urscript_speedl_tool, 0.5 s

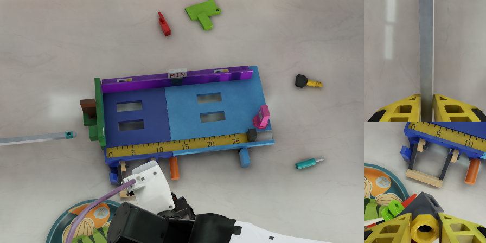R -24 760 175, -28 81 51, 88 1 47, 22. L -393 782 291, 25 95 16, 12 13 -98, 11. Camera 859, 4 91 41, 100 -4 0

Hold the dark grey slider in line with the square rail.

speedl(in_tool([0.016, -0.031, 0.032, 0.05, 0.38, -0.10]), a=5) # right
rq_move(255) # right
speedl(in_tool([0.000, 0.000, 0.000, 0.00, 0.00, 0.00]), a=5) # left
rq_move(255) # left
